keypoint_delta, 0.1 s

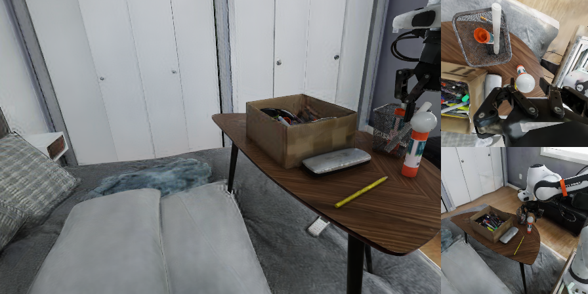R 396 196 492, 0 100 -1, 51 -1 -86, 62. Camera 319, -2 42 91, 100 5 0

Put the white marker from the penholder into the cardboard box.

R499495504502500496497500503
